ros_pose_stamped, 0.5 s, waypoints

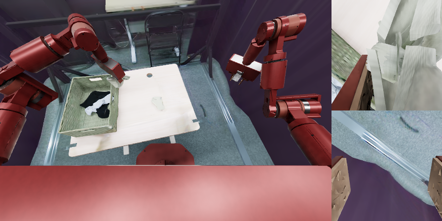R 511 -401 203, 10 -23 -97, 67 74 -11, 46. L 507 258 213, 9 -6 -99, -60 -80 -1, 18. Base. Head 0 64. Camera 80 -2 701, 44 0 -90, 0 -100 0
right_pose: {position: {x: 0.5108, y: -0.4014, z: 0.2027}, orientation: {x: 0.352, y: 0.927, z: -0.092, w: 0.089}}
right_gripper: {position: 0.0459}
left_pose: {position: {x: 0.5070, y: 0.2575, z: 0.2133}, orientation: {x: 0.948, y: -0.313, z: 0.049, w: 0.013}}
left_gripper: {position: 0.0184}
base: {forward: 0.0000, left: 0.0000, turn_left: 0.000}
head: {pan: 0.000, tilt: 1.120}

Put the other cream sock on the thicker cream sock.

right_pose: {position: {x: 0.5112, y: -0.4010, z: 0.2027}, orientation: {x: 0.352, y: 0.927, z: -0.092, w: 0.089}}
right_gripper: {position: 0.0457}
left_pose: {position: {x: 0.5058, y: 0.1243, z: 0.1098}, orientation: {x: 0.929, y: -0.367, z: 0.049, w: -0.011}}
left_gripper: {position: 0.0000}
base: {forward: 0.0000, left: 0.0000, turn_left: 0.005}
head: {pan: 0.000, tilt: 1.119}
